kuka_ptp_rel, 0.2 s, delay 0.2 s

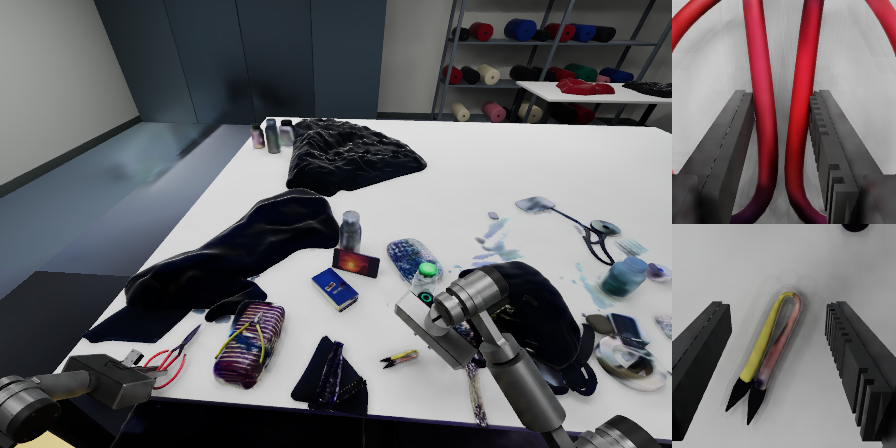R joints 134 -89 -120 -88 4 110 76, 530 -211 113, 38 -14 -91, -71 -68 -20, 36. L joints -70 -56 100 -119 -26 56 -3, 489 444 31, 52 -20 -83, -36 -93 0, 21. Torso joints 666. Base. Camera 140 -1 763, 79 1 -61, 1 -100 0

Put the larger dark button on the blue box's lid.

R: PTP_REL {A1 -0.23, A2 3.49, A3 -2.92, A4 2.96, A5 1.50, A6 -4.52, A7 -3.95}
R: GRIP(35.4)
L: GRIP(0.0)
